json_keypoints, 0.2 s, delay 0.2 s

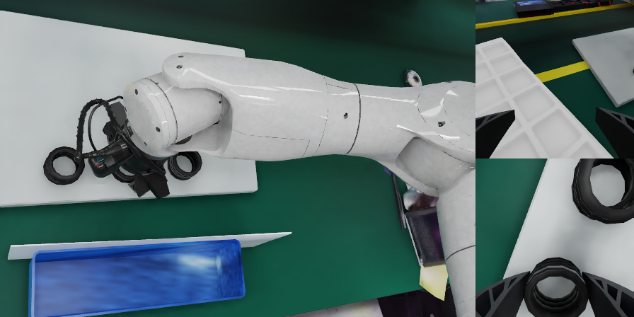R 352 0 30, 0 0 -100, 91 41 0, 51. L 261 411 155, 76 -33 -56, -39 -92 1, 90. Camera 146 188 717, 27 -47 -84, -14 -88 45
{"right": {"points": [351.9, 0.4, 149.7, 319.8, -14.7, 29.7, 384.9, 14.7, 29.8]}, "left": {"points": [169.8, 450.1, 222.7, 239.2, 360.2, 155.5, 282.1, 461.2, 154.3]}}

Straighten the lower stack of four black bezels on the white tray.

{"right": {"points": [351.1, 0.1, 162.4, 301.7, -22.8, 42.2, 401.5, 22.2, 42.5]}}
